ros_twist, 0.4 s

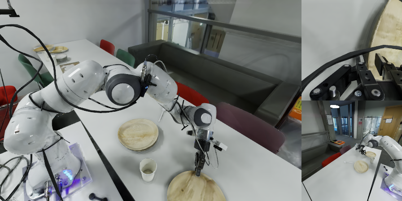R 505 -401 24, -57 -44 -70, -54 -44 72, 24. Camera 100 -527 747, 49 62 -62, 80 -61 2

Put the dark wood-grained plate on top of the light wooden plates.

twist: {linear: {x: 0.002, y: 0.000, z: 0.002}, angular: {x: 0.00, y: 0.00, z: -0.01}}
gripper: {position: 0.000}
